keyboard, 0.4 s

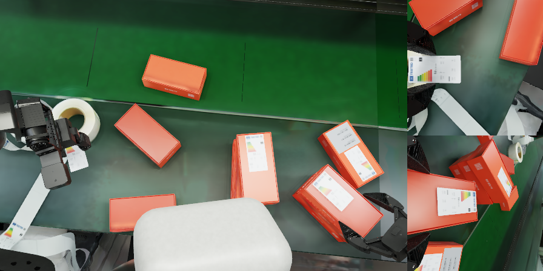R 365 969 97, -57 58 58, 72 0 70, 92. L -336 962 238, -1 100 0, -95 -1 -32, 46. Camera 1126, 0 96 28, 100 0 0

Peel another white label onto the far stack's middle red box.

L> d87 f3 w66 q17 x10
